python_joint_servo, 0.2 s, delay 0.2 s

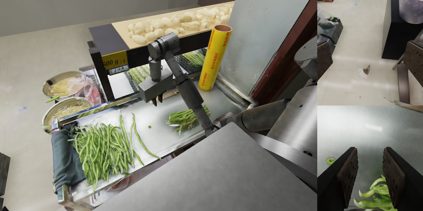R joints 128 -107 -75 -100 -6 125 -1, 507 -294 116, 11 -10 -99, 11 -99 11, 25. L joints 119 124 -87 -109 10 26 -3, 438 456 -15, 79 3 -61, 2 -100 -2, 78. Torso joints 397. Base. Head -32 49. Camera 74 -32 661, 56 -35 -75, -53 -85 0
right.servo_j([2.228, -1.862, -1.303, -1.742, -0.104, 2.189, -0.017])
right.gripper.move(0.025)
left.servo_j([2.071, 2.165, -1.512, -1.909, 0.181, 0.455, -0.045])
left.gripper.move(0.078)
torso.move(0.397)
base.move(0.000, 0.000, 0.000)
head.move(-0.551, 0.850)

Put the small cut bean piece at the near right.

right.servo_j([2.173, -1.963, -1.393, -1.692, -0.014, 2.161, 0.011])
head.move(-0.548, 0.848)
